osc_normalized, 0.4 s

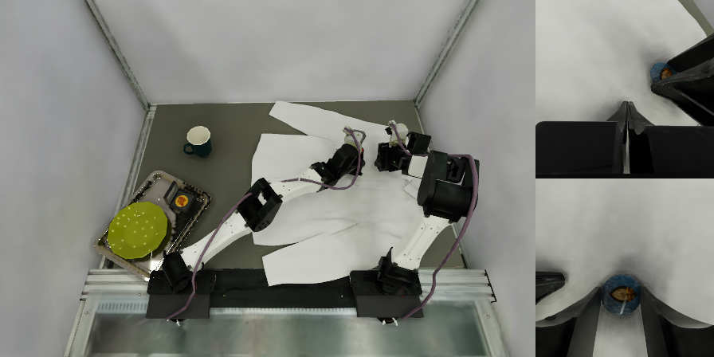R 435 -380 23, 73 20 -66, 24 -97 -2, 43. L 432 -304 20, 64 -69 -35, -57 -73 38, 0. Camera -176 13 949, 50 3 -86, 1 -100 -3

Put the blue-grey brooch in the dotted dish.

[-0.077, 0.035, 0.007, 0.029, 0.085, -0.002, 1.00, 0.005, -0.006, 0.007, -0.002, -0.001, 0.006, 1.00]
